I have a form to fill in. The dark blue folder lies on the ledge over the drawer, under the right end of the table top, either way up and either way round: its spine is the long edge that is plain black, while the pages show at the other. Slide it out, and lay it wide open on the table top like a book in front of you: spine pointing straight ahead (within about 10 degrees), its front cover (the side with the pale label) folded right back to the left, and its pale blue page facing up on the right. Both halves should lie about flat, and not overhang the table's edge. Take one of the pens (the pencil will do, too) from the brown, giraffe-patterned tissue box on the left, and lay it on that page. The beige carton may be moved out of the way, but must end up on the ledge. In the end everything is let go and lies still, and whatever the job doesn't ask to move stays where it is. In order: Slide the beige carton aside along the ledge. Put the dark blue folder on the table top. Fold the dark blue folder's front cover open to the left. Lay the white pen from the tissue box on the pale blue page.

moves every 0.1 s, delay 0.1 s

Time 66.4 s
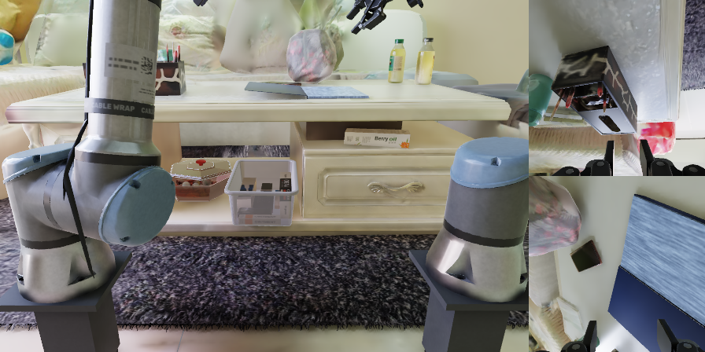C519 R563484543449565556513570430055 L455471527430568522476507403026

L466540532500500499500
L453552539
L442561542
L436565539
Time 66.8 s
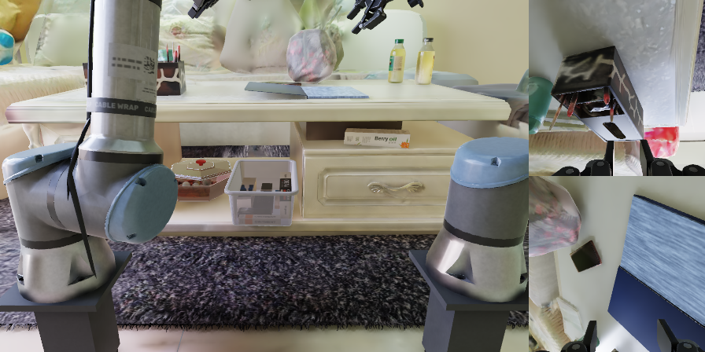C519 R563484543449565556513570430055 L449479534431569522476506403026

L435563533
L440556525
L452542517
L467528510
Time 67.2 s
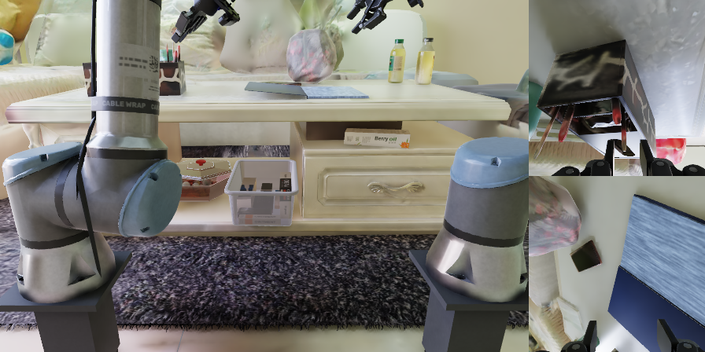C519 R563484543449565556513570430055 L434495542431569522476507403026

L480515505
L489507502
L495503501
L497500500
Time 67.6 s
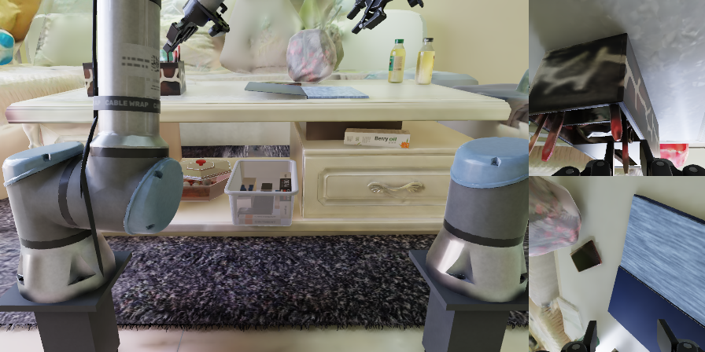C519 R563484543449565556513570430055 L428500544431569522476507403026

hold
hold
hold
hold
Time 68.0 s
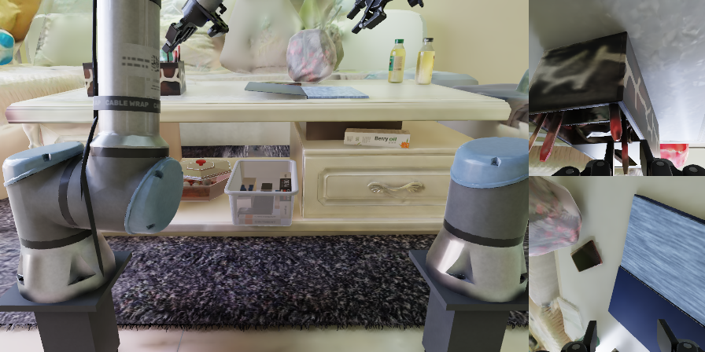C519 R563484543449565556513570430055 L427500544431569522476507403026

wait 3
L501500500500500501474
L501500500500500501474
L500500500500500501474
hold
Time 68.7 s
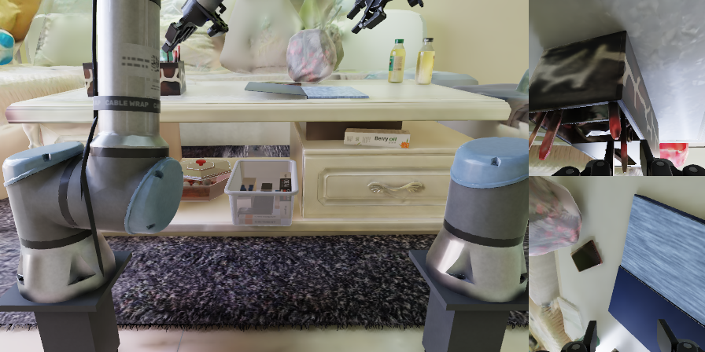C519 R563484543449565556513570430055 L427500544431569522476507403021

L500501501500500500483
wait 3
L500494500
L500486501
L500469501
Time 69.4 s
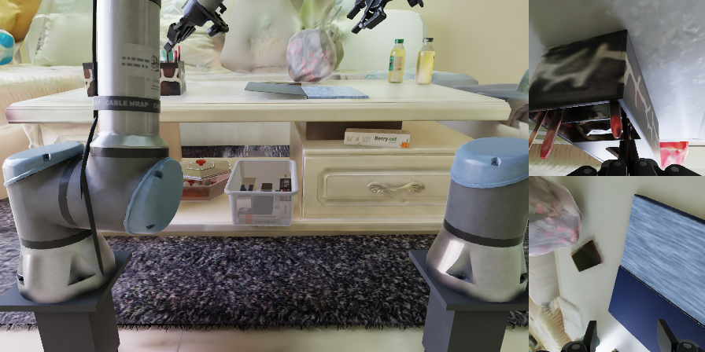C519 R563484543449565556513570430055 L427500544430568522476507403004

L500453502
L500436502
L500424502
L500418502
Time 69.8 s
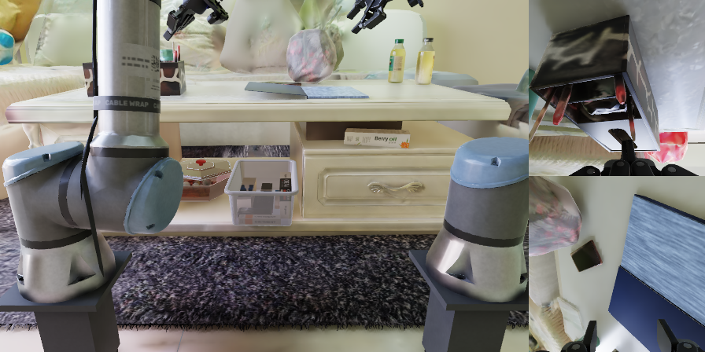C519 R563484543449565556513570430055 L427487544430568522476507403000

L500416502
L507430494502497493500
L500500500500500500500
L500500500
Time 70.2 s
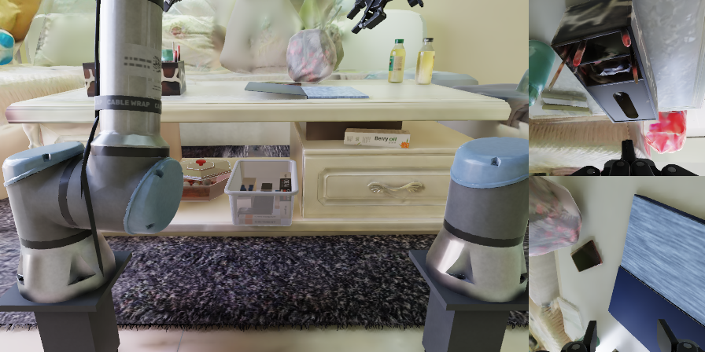C519 R563484543449565556513570430055 L428471545431569522477507403000

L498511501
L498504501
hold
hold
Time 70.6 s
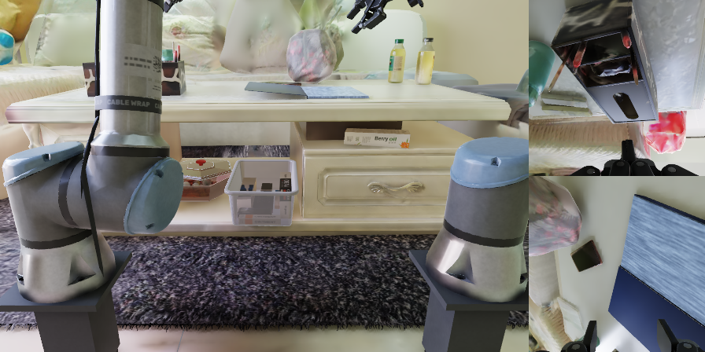C519 R563484543449565556513570430055 L427473545430569522476507403000

hold
hold
L498505499500500497528
L496511499500500495528
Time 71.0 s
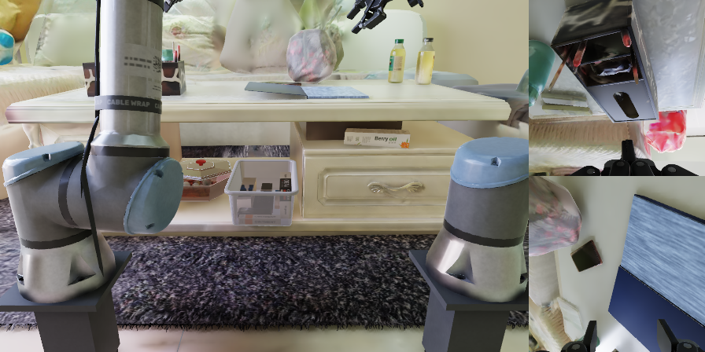C519 R563484543449565556513570430055 L427473545430568522476506403000

L494517499500500492528
L493520499500499491528
L493522500500499491519
L493521500500499491500
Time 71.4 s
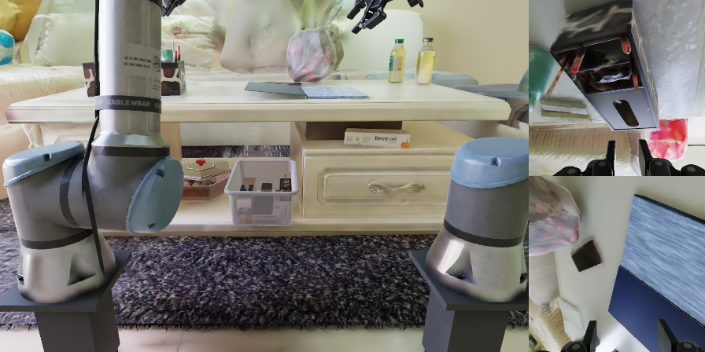C519 R563484543449565556513570430055 L426476545434572522477508403026

L493522500500500491500
L493522500500500491500
L493523500500500491500
L493523500500500490500
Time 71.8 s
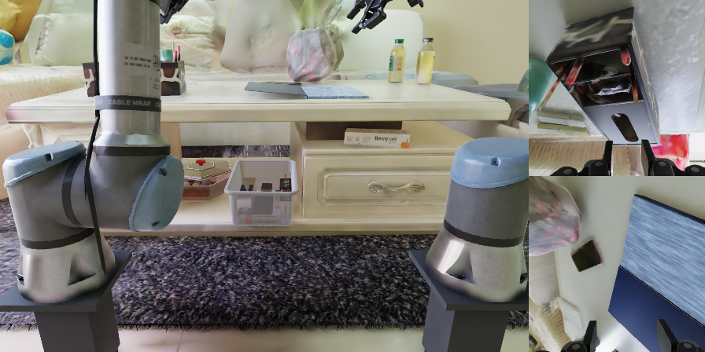C519 R563484543449565556513570430055 L425482545440577521478510403028

L493524500500499490500
L493522499500499491500
L493522499500499491500
L493522499500500491500
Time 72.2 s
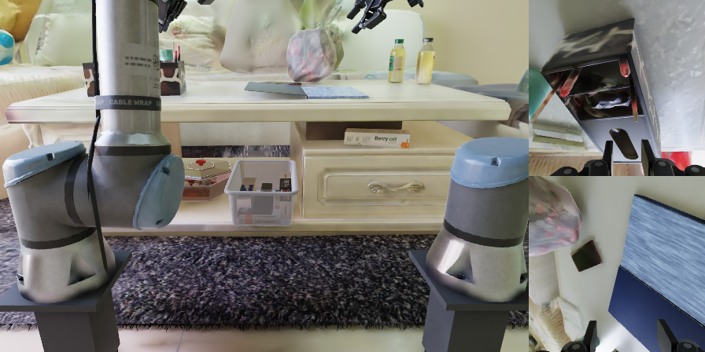C519 R563484543449565556513570430055 L423487545446581521479511403028

L493522500500500491500
L493522500500500491500
L493521500500500491500
L494520500500499492500
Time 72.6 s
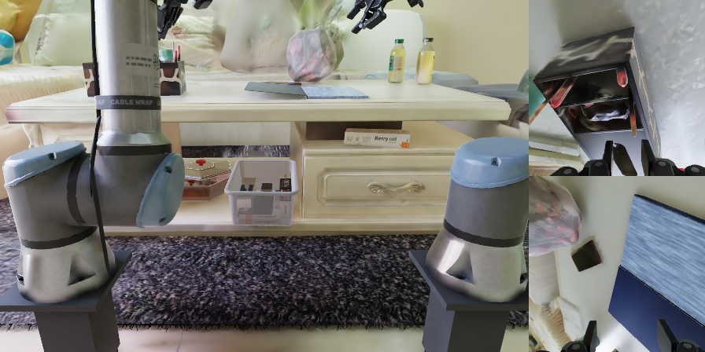C519 R563484543449565556513570430055 L422492545452585521480513403028

L494517500500499493500
L495515500500499493500
L495514500500500494500
L496513500500500494500
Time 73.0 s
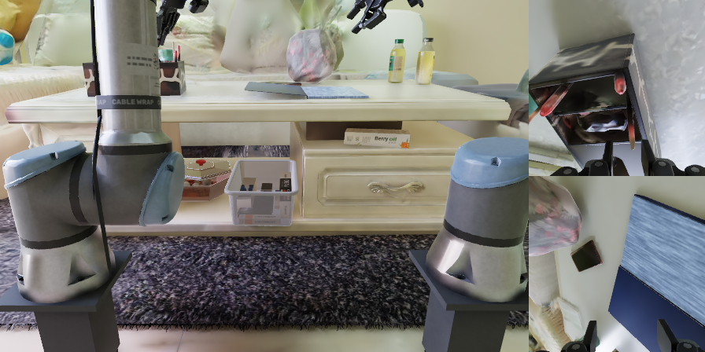C519 R563484543449565556513570430055 L420497545457588521481514403028

L496512499500500495500
L497511499500500495500
L497509499500500496500
L497508500500500496500
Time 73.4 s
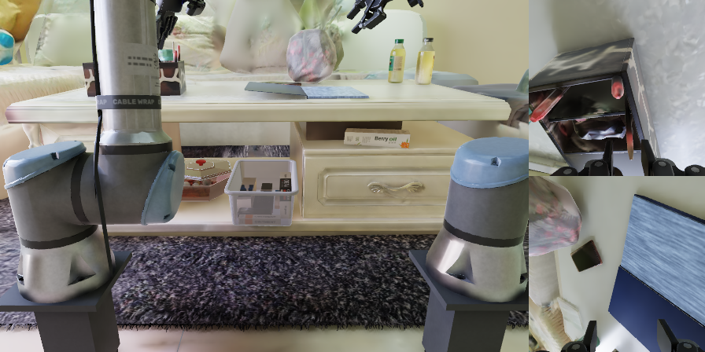C519 R563484543449565556513570430055 L419500545461590521481515403028

L497507500500500496500
L497507500500500497500
L498506500
L498506500500499497500
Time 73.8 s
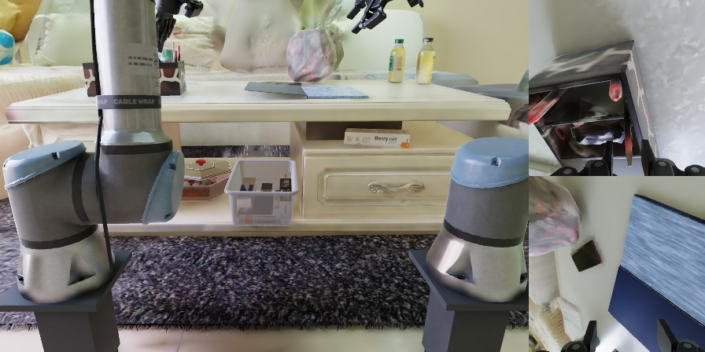C519 R563484543449565556513570430055 L419502545463591521482515403028

L498505500
L498505500
L498504500
L499504500500500498500
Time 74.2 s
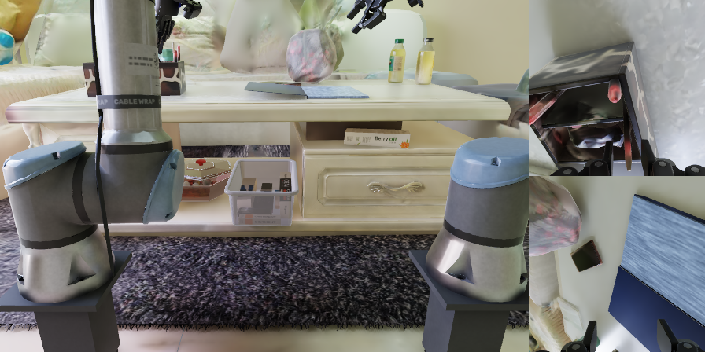C519 R563484543449565556513570430055 L418503545465591521482515403028

L499504500
L499504499
L499504499500500498500
L498504499
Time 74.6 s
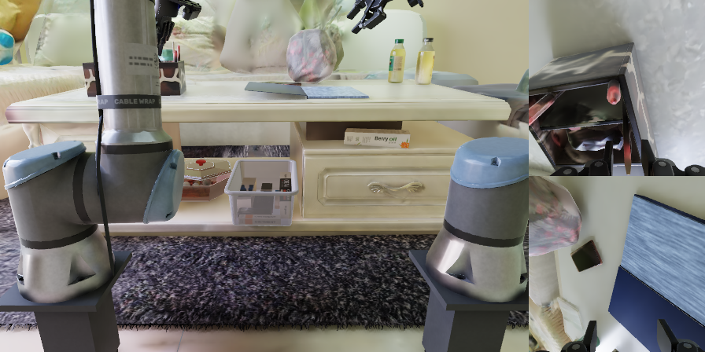C519 R563484543449565556513570430055 L418504545466592521483516403028

L498504500
L498504500500500498500
L499503500
L499502500
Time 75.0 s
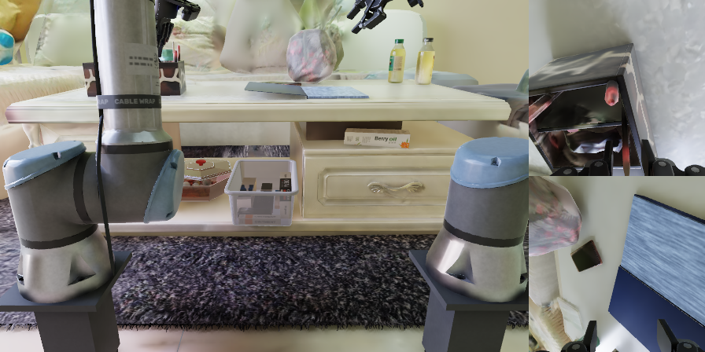C519 R563484543449565556513570430055 L418505545467592521483516403028

hold
hold
hold
hold
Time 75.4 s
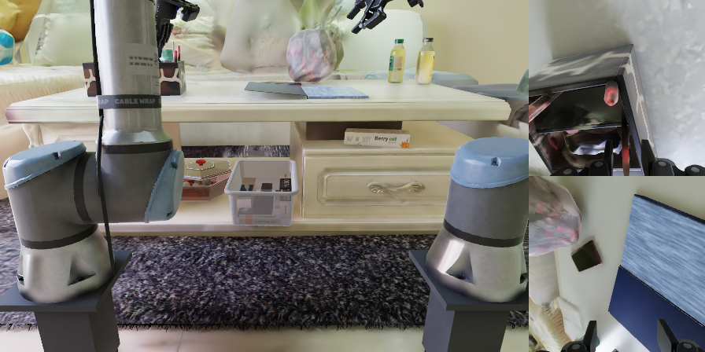C519 R563484543449565556513570430055 L418505545468592521483516403028

hold
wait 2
L500500500500500500472
L500500500500500500472
L500500500500500500472
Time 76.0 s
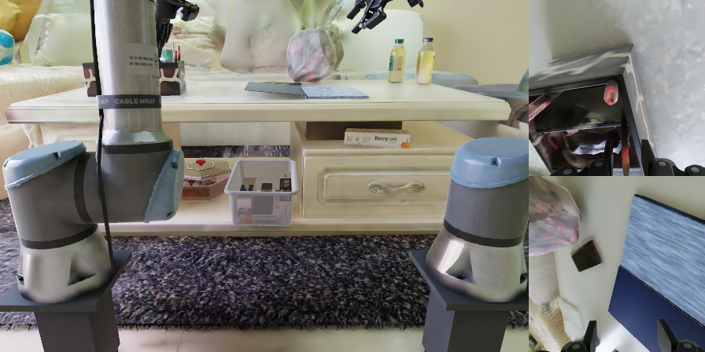C519 R563484543449565556513570430055 L418505545468592521483516403028

hold
L500500500500500500481
L500500500500500500495
hold
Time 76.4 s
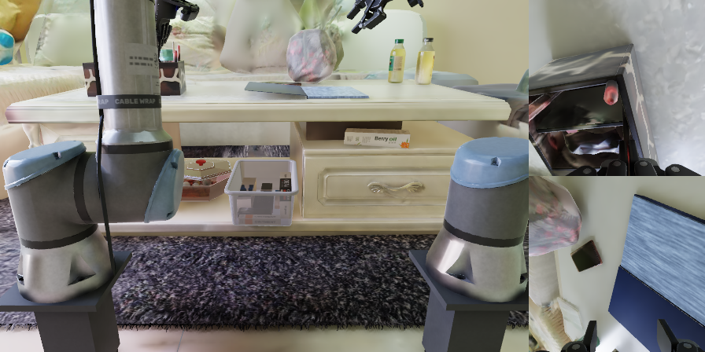C519 R563484543449565556513570430055 L418505545468592521483516403004

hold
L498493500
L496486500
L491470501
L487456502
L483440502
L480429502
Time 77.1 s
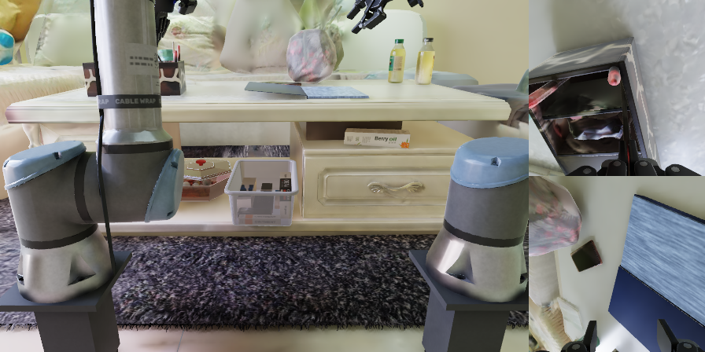C519 R563484543449565556513570430055 L416499545468592521483516403002

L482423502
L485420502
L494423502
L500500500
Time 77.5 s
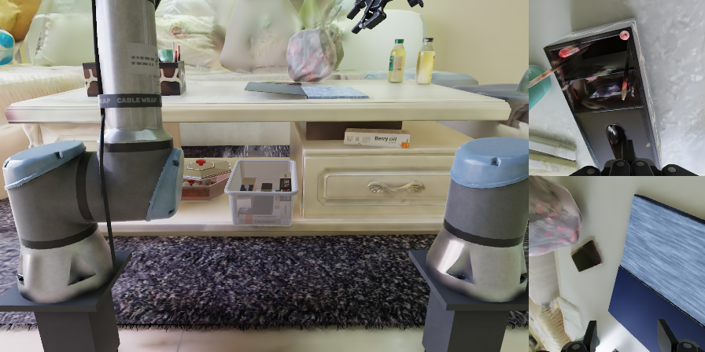C519 R563484543449565556513570430055 L411479545468592521483516403000

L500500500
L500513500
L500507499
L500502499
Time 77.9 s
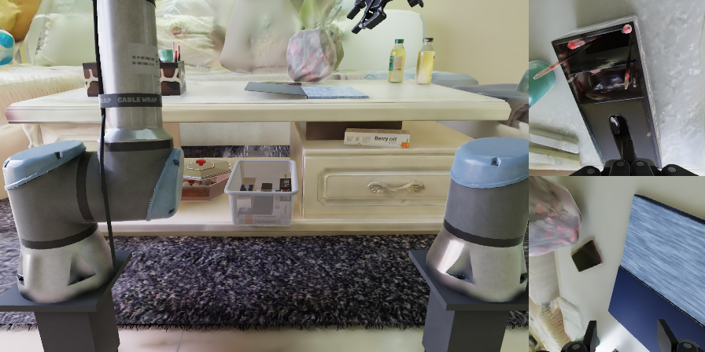C519 R563484543449565556513570430055 L411479546468592521483516403000

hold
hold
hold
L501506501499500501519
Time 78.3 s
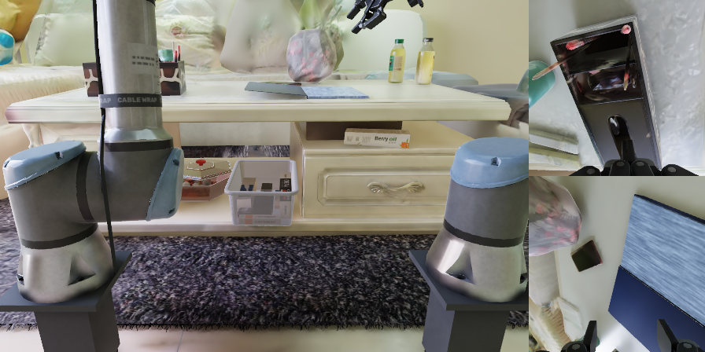C519 R563484543449565556513570430055 L411479545468592521483516403000

L502512501499499502519
L503517502498499503519
L505521502497499503519
L505524502497499504511
